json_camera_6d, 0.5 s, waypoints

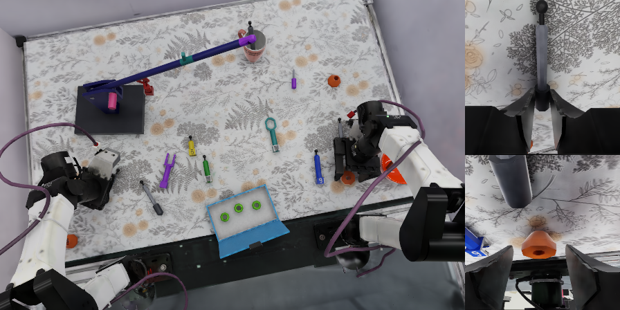R 331 60 861, -1 34 94, 100 7 -1, 63. L -367 118 858, 8 -1 100, 93 36 -7, 18. Camera 883, 0 -18 -98
{"right": {"position": [0.331, 0.060, 0.861], "rotation": [0.067, -0.937, 0.342, 0.998, 0.066, -0.014], "gripper": 0.063}, "left": {"position": [-0.367, 0.118, 0.858], "rotation": [0.357, -0.934, -0.035, 0.931, 0.358, -0.070], "gripper": 0.018}}

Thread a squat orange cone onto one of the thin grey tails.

{"right": {"position": [0.331, 0.060, 0.861], "rotation": [0.067, -0.937, 0.342, 0.998, 0.066, -0.014], "gripper": 0.000}, "left": {"position": [-0.367, 0.118, 0.858], "rotation": [0.357, -0.934, -0.035, 0.931, 0.358, -0.071], "gripper": 0.000}}
